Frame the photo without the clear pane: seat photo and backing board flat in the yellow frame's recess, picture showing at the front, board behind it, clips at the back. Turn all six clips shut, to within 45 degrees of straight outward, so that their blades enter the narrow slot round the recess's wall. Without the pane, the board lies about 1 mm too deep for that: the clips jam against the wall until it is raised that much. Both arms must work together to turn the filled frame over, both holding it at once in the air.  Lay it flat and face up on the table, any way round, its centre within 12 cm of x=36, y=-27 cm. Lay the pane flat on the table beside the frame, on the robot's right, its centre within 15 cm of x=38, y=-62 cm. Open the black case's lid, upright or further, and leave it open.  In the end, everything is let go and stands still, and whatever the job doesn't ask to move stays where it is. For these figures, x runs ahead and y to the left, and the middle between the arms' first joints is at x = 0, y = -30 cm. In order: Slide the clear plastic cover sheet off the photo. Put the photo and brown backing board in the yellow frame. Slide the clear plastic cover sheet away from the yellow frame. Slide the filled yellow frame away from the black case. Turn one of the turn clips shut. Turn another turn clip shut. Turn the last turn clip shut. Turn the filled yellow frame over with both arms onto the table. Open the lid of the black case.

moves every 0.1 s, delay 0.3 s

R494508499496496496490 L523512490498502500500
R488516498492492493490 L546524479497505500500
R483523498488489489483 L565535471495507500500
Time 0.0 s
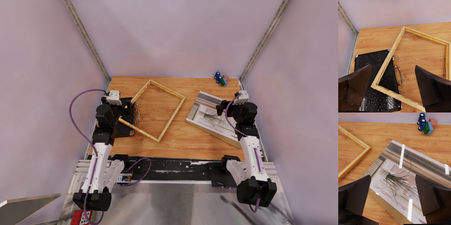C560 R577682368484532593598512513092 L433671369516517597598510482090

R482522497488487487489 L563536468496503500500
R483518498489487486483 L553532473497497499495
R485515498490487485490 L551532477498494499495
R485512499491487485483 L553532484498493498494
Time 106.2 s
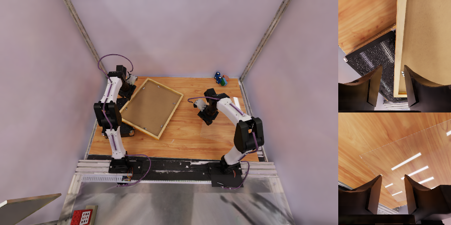C560 R562716361490599512565498576044 L422711402506596528587509451045

R540476525496547501500
R527485516496534501500
R514493505496521500500
R501501494496509500500
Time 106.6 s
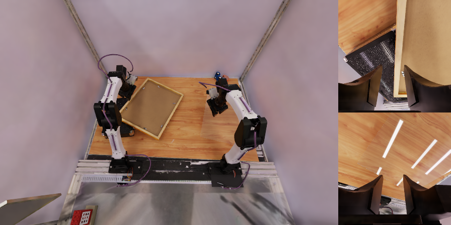C560 R573706370495598518592498538042 L422711402506596528587509451045

R496502494497504500500
R496502498
R496502499
R497502499
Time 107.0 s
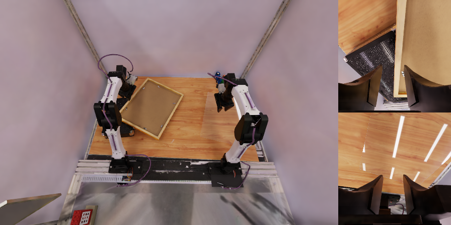C560 R580703373498599516599499516042 L422711402506596528587509451045

R498502500
hold
hold
hold
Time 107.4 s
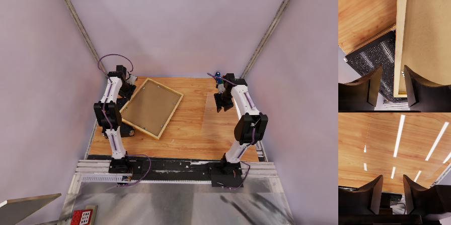C560 R579703373499599516599499514042 L422711402506596528587509451045

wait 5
R485512487499503500500
R470523475499507499500
R458533465499512499506
R454529468504516498506
R458528477508521498506
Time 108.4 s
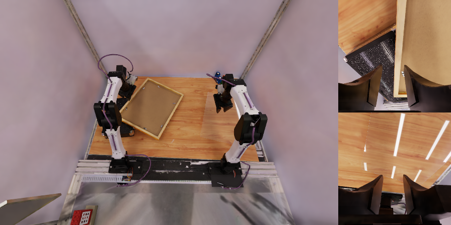C560 R577706370499599512599499514042 L422711402506596528587509451045

R461532481509525497500
R468542487507529497500
R473550492507533496500
R485540502507527498500
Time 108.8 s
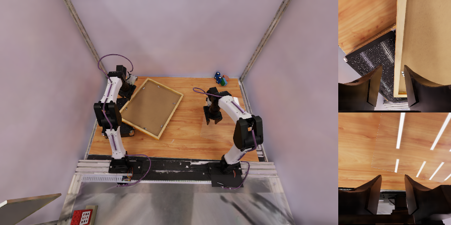C560 R562719356504600506600496505048 L422711402506596528587509451045

R494531509507520499500
R499520512507512500500
R502514512507507500500
R507509508505504500500
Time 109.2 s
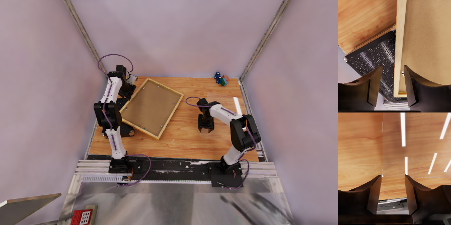C560 R555733349510599504598491483049 L422711402506596528587509451045

R513506504503503500500
R518502502502501500500
R523502501
R527502499502498498500
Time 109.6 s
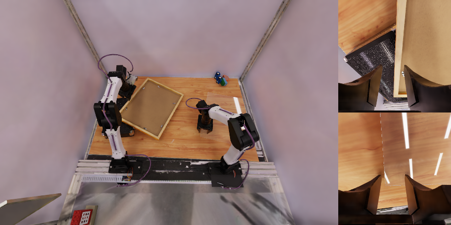C560 R554737351510599507597492477049 L422711402506596529587509451045

R528501498502497497500
R527502496502495497500
R527502496501495497500
R526502496501495497500
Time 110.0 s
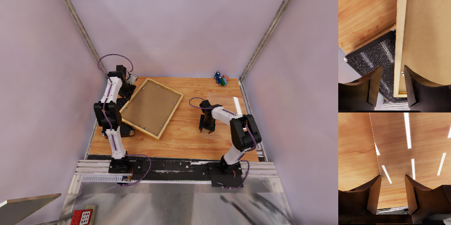C560 R558737351508599508597494475049 L422711402506596529587509451045

R526502496501496497500
R520502497501496498500
R515502497500497498500
R511502498500498498500
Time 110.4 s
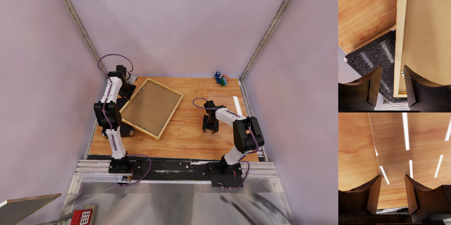C560 R563737350508599509597494478049 L422711402506596529587509451045

R509502498
R509502498
R509502498
R508502498
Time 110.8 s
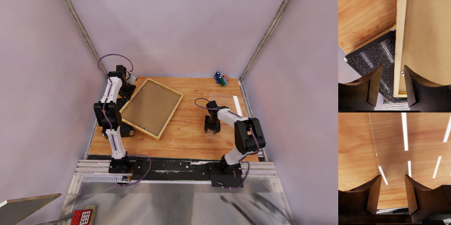C560 R565737350508599510598494480049 L422711402506596529587509451045

R506502499
R504502499
R504502499
R504502498
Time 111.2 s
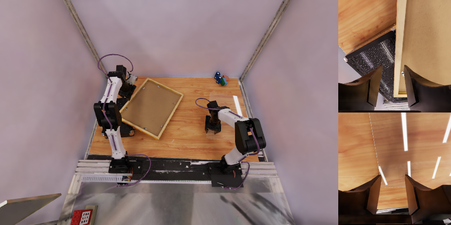C560 R567737350508599510598494481049 L422711402506596529587509451045

R504502499
R504502499
R504502499
R504502499
R504502499
R504502499
R504502499
R501494499 L501506499499501500500
R497487499 L503511497
R499472501500498499500 L504515496498501501500
R501458504501495500500 L504514498499502501500
R500451508503494502500 L505509502
R502446515505492504492 L504509504
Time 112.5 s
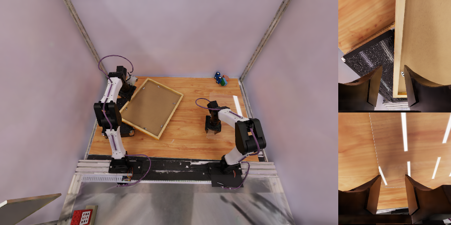C560 R567737349508599510598494481049 L422713401506596526587508451045

R505450515504492504492 L502509504
R506455514502492505494 L501508505
R501466509501493505500 L501505505
R499472508501494506500 L501503505
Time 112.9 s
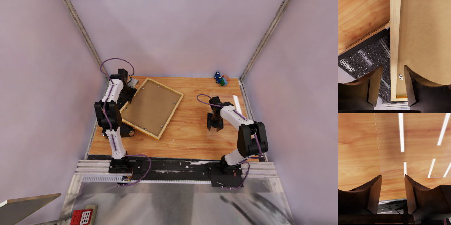C560 R569726351509599511599492486045 L422717399506597524587507451045

R498476509501494506500 L500503505
R498476512502495506500 L500503504
R497477514502496506500 L500503504
R495481512501496506500 L500502504
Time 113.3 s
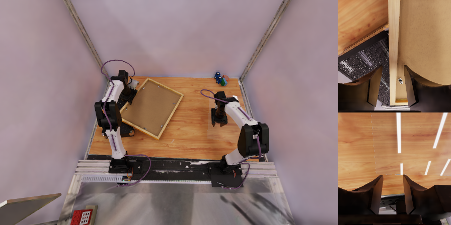C560 R574719354509599512599492491042 L422719399506597525587507451045

R494484509501496507500 L500503504
R494485509501497507500 L500504504
R494484509501497507500 L500504504
R493484511502497506500 L499505504
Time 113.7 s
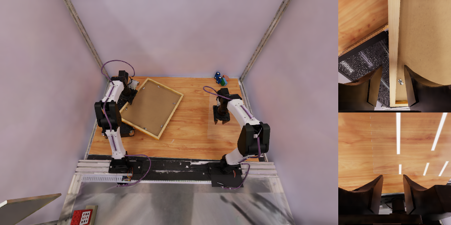C560 R576715357508599514600492494042 L422720399506597525587507451045

R492485510502497506500 L499505503
R490488507502498506500 L500505504
R490489506502499506500 L499505504
R489489506502499506500 L499505503
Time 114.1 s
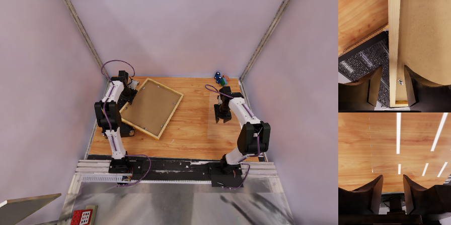C560 R578713358507599513600493496042 L422720399506596526587508451045

R489489506502500506500 L499505503
R489489506502500506500 L499505503
R490491506502500505500 L499505503
R493495503501500504500 L500505503
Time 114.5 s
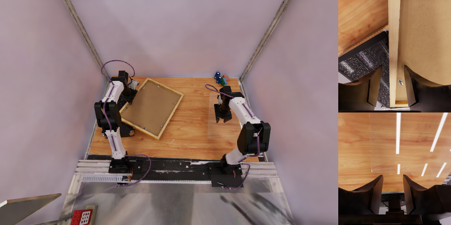C560 R578713359507599513600494498042 L422720399506596526587508451045

R495499500 L500505503
R497500499 L500505503
L500505503
L500505502
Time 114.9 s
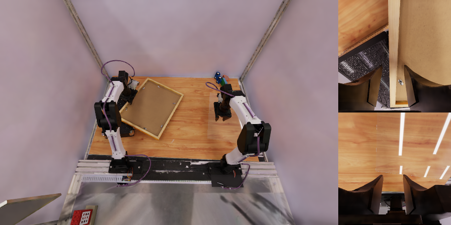C560 R576710360502599515600498498042 L422720399506596526586508450045

L500505502
L500505501
L500505501
L500505501
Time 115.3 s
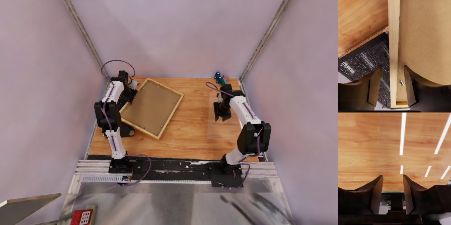C560 R576710360501599515600499498042 L422720400506596527586509450045

L500505501
L500505501
L500505501
L501503501
L501501501
L501501500499500499460
L501501500499500499460
L501501499498500499469
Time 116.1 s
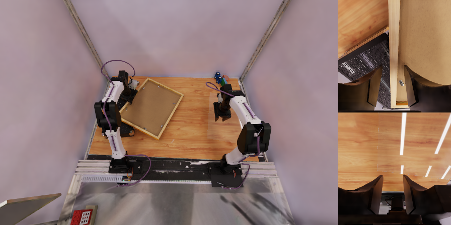C560 R576710360501599515600499497042 L422720400506596527586509450045

L499501497497499500487
L499501497497499500487
L499501497497499500487
L501493497499500503490
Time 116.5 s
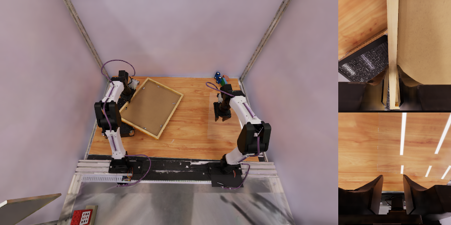C560 R576710360501599515600499497042 L422720401507596528586509449014

L503484496501500506490
L507478493503501508490
L510472492505502509490
L516468487507504509490
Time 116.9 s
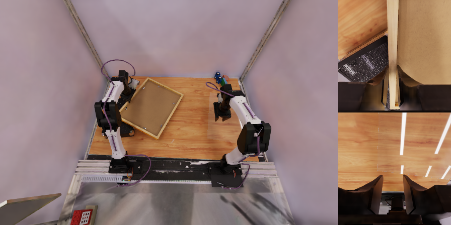C560 R576710360501599515600499497042 L422720401506596528586509449014

L519465482508505510490
L525465475509507509490
L530467472509508508490
L534471471509510506490
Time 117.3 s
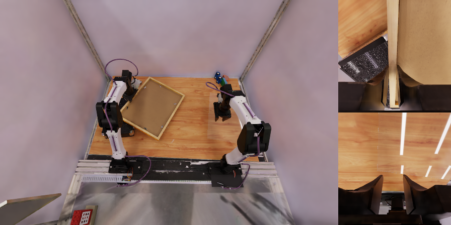C560 R576710360501599515600499497042 L425718401501595530584516448015

L537474472509511505490
L536477480508512503490
L534479486508513501490
L532482495507515500490
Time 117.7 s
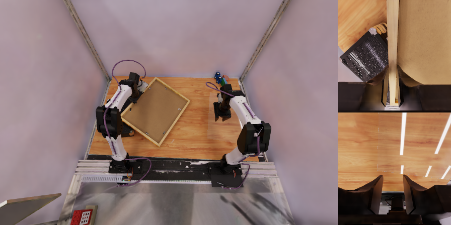C560 R576710360501599515600499497042 L435713394497593536577525441015

L530483499507517499490
L532482503507522499490
L534483505507526498490
L535483508507528498490
